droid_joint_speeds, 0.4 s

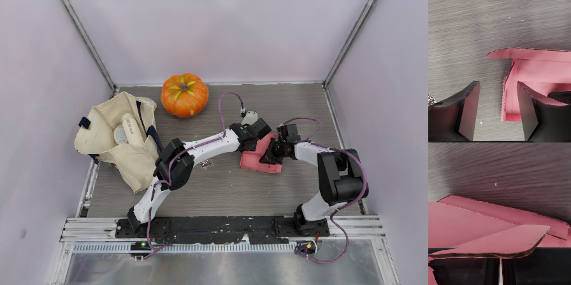R joints 8 91 40 -12 -21 31, 286 -188 17, 36 41 -84, -22 -84 -50, 0. L joints -57 130 110 -44 -30 -42, 334 -95 79, 62 -4 -78, -13 -99 -5, 50. Camera -168 12 962, 50 1 -87, -1 -100 -2

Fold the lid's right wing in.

[-0.01, 0.00, 0.00, 0.00, 0.00, -0.01, 1.00, -0.01, 0.01, -0.01, 0.11, 0.08, 0.07, 0.43]
